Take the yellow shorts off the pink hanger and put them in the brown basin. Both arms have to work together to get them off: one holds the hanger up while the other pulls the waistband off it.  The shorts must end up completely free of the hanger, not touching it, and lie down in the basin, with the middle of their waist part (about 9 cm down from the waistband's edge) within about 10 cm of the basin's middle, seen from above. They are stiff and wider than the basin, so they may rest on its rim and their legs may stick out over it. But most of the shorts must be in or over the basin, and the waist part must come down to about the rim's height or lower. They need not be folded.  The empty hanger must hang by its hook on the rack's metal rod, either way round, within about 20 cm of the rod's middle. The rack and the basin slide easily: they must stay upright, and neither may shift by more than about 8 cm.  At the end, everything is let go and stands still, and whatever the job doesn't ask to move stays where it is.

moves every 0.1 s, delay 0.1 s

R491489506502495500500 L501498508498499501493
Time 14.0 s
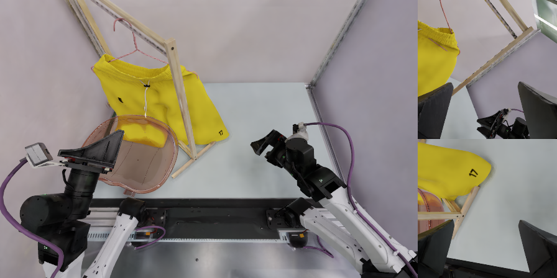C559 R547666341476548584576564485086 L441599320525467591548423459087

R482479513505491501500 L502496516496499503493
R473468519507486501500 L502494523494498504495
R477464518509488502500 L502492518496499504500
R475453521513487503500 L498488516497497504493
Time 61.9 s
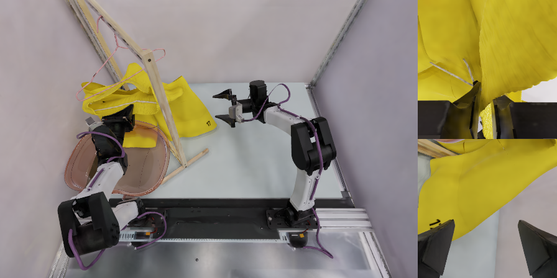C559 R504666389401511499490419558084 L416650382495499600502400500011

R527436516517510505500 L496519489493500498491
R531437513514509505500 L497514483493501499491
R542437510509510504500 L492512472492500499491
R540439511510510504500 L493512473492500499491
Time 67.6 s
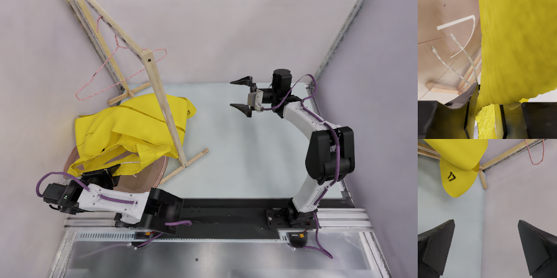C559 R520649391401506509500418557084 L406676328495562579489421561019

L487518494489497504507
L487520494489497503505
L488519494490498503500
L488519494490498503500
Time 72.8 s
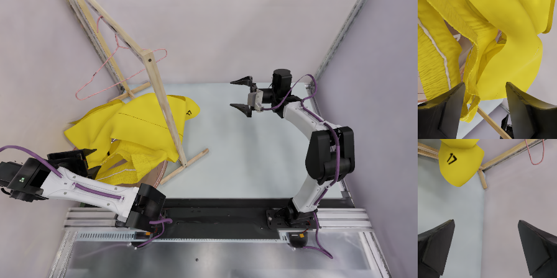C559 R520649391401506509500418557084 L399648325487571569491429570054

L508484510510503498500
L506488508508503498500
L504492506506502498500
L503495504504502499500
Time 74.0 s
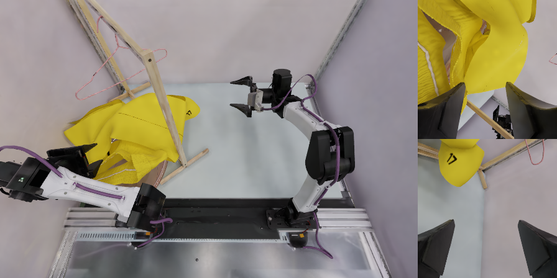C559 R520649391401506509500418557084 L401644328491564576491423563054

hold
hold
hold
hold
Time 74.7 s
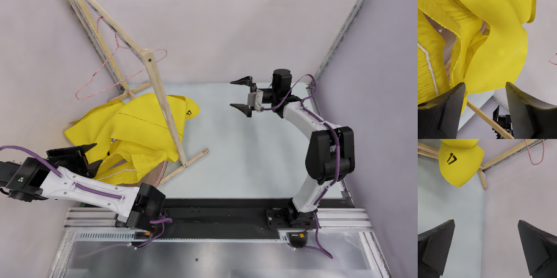C559 R520649391401506509500418557084 L401644328491564576491423563054

done
